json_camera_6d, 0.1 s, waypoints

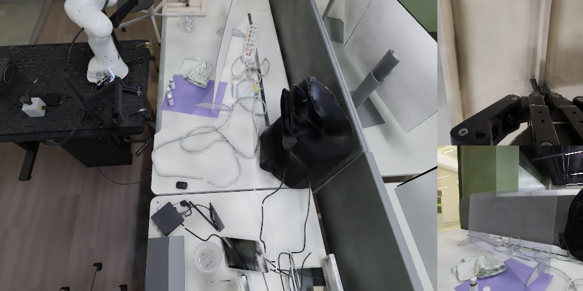R -217 -987 1747, -2 46 89, -2 -89 46, 5. Camera 1150, 0 -45 -89
{"arm": {"position": [-0.217, -0.987, 1.747], "rotation": [-0.999, 0.012, -0.030, -0.025, -0.888, 0.459], "gripper": 0.005}}

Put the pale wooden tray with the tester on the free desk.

{"arm": {"position": [-0.211, -0.990, 1.750], "rotation": [-1.000, 0.008, -0.011, -0.013, -0.893, 0.449], "gripper": 0.000}}
